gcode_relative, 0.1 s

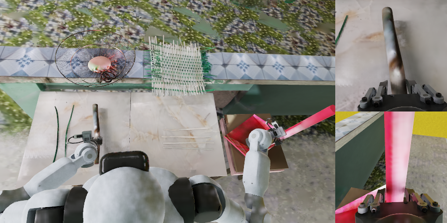R 287 -812 217, 18 -82 -55, -98 -22 -1, 39. L 410 226 44, 56 3 -83, 4 -100 -1, 38. Camera -27 -30 1217, 44 -14 -89, -10 -99 10

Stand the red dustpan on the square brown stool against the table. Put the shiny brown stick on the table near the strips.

T1 G91 G1 X0.3 Y0.0 Z0.9 A0.0 B0.0 C1.3 S0.0
T2 G91 G1 X-3.0 Y-7.0 Z3.4 A-0.1 B0.2 C-1.4 S0.0
